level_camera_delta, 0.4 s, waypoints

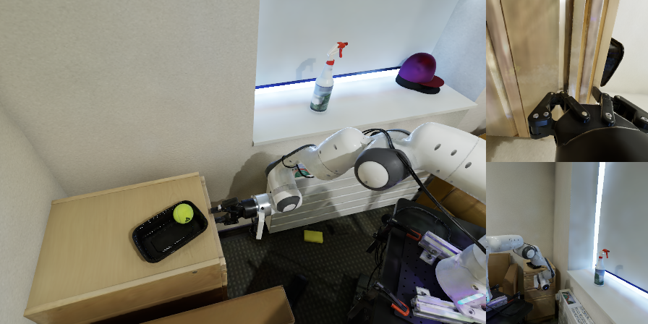R -100 876 572, -96 -1 -27, 1 -100 1, 65. Camera 822, 1 71 70, 100 -1 0

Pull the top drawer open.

R502481496500499499499
